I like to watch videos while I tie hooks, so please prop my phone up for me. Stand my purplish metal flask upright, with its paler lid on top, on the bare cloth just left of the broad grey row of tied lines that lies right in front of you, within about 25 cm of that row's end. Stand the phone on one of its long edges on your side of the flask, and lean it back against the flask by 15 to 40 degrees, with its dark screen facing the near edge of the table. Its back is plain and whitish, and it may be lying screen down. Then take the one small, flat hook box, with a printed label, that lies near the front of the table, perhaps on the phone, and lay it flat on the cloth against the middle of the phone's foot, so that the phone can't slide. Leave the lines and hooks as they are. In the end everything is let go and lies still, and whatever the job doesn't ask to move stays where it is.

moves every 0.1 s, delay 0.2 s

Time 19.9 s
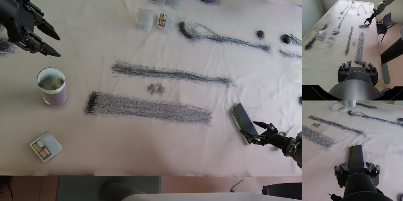C567 R680711292471581551587500550089e698571204 L490634313559580501513492401045e420560229

R500501500500500500460
R500501500500500500460
R500501499500500500460
R500501499499500500460
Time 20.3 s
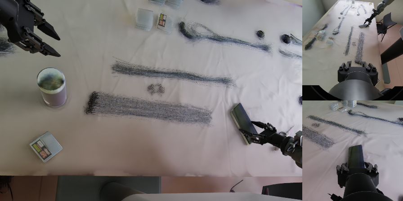C567 R680711293471581551586499550071e699571205 L490634313559580501513492401045e420560229

R500501499499500500460
R500501499500500500460
hold
hold
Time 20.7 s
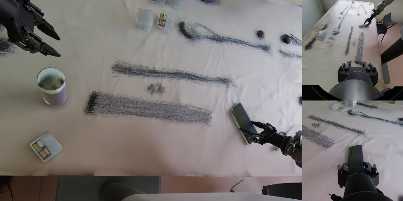C567 R680711293471581551586500550072e699571205 L490634313559580501513492401045e420560229

hold
hold
R496485499500499500490
R493469498501498500490
R477465501507495499490
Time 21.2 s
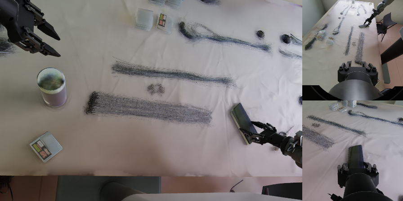C567 R680710291471582549586500551072e698571202 L490634313559580501513492401045e420560229

R464471502511491498490
R449480496511488499490
R448486494511487498490
R442489491511486498490
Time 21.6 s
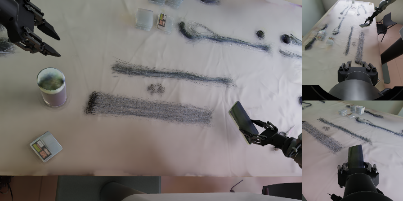C567 R667699292467577555578490561072e697569193 L490634313559580501513492401045e420560229

R440489491511486498490
R440490491511486498490
R441490492510486498490e502505507
R439489491510485498490e502507512
